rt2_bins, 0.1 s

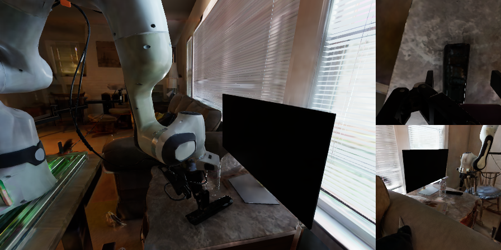R 502 -50 81, 7 2 -100, -30 95 0, 76. Camera 359 -484 509, 25 93 -27, 97 -26 1

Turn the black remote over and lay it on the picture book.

0 128 129 120 128 128 128 36
